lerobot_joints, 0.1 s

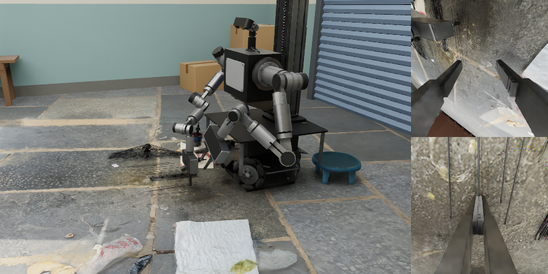R joints 143 -114 -145 -27 31 79 47, 334 -5 27, 1 0 -100, -3 -100 0, 1. L joints -92 -67 120 -139 -34 94 125, 345 241 255, 26 -48 -84, -1 87 -50, 46. Camera 862 1675 937, -32 -88 -34, -94 34 0
{"right_j1.pos": 142.6, "right_j2.pos": -113.7, "right_j3.pos": -144.5, "right_j4.pos": -27.3, "right_j5.pos": 30.8, "right_j6.pos": 78.8, "right_j7.pos": 46.9, "right_grip.pos": 1, "left_j1.pos": -91.6, "left_j2.pos": -67.2, "left_j3.pos": 119.7, "left_j4.pos": -139.3, "left_j5.pos": -33.6, "left_j6.pos": 94.1, "left_j7.pos": 125.3, "left_grip.pos": 50}

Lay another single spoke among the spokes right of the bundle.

{"right_j1.pos": 141.2, "right_j2.pos": -106.9, "right_j3.pos": -143.5, "right_j4.pos": -41.9, "right_j5.pos": 30.8, "right_j6.pos": 87.8, "right_j7.pos": 48.7, "right_grip.pos": 0, "left_j1.pos": -91.4, "left_j2.pos": -67.3, "left_j3.pos": 119.9, "left_j4.pos": -139.4, "left_j5.pos": -33.5, "left_j6.pos": 94.1, "left_j7.pos": 125.3, "left_grip.pos": 51}
